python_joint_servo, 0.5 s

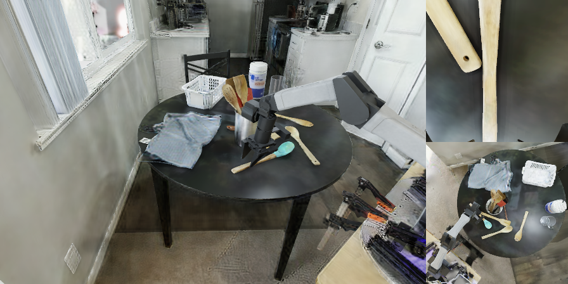R joints 7 161 133 -55 -2 105, 541 119 48, 11 4 -99, -99 12 -10, 50. Camera 84 654 601, 65 -52 -56, -62 -79 1
arm.servo_j([0.130, 2.816, 2.318, -0.963, -0.030, 1.825])
arm.gripper.move(0.050)

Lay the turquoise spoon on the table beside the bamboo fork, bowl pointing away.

arm.servo_j([0.120, 2.922, 2.389, -0.894, -0.060, 1.845])
arm.gripper.move(0.049)
